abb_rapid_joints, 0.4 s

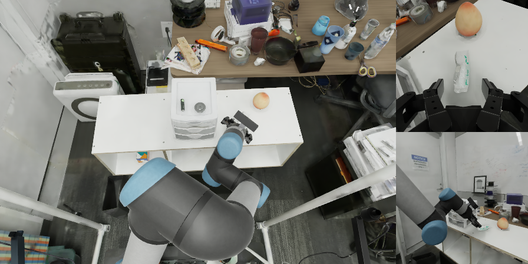R joints -216 -57 115 -190 -80 10, 653 -255 374, 64 -25 -72, -57 -78 -23, 58. Camera 158 -86 1303, 45 0 -89, -1 -100 0
MoveAbsJ [-216.0,-57.3,114.8,-190.2,-79.9,9.6], vmax, fine, tool0;
g_MoveTo 58.0;

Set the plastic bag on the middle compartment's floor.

MoveAbsJ [-214.6,-52.7,109.9,-190.3,-82.4,12.2], vmax, fine, tool0;
